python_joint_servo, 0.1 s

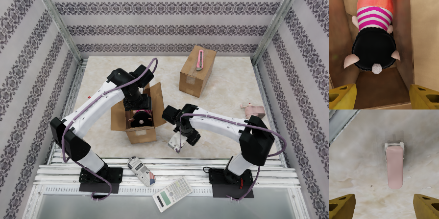R joints 56 92 66 -66 8 -84, 168 -100 88, 10 -12 -99, 65 76 -3, 60. L joints -36 92 96 -83 -2 -40, 245 113 220, 17 -8 -98, 2 -100 8, 53. Camera -173 -6 934, 50 1 -87, 1 -100 -1
right.servo_j([0.979, 1.602, 1.143, -1.156, 0.142, -1.460])
right.gripper.move(0.060)
left.servo_j([-0.636, 1.604, 1.671, -1.457, -0.032, -0.696])
left.gripper.move(0.053)

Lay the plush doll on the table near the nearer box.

right.servo_j([0.981, 1.620, 1.156, -1.133, 0.159, -1.457])
left.servo_j([-0.644, 1.642, 1.497, -1.391, -0.041, -0.865])
left.gripper.move(0.050)
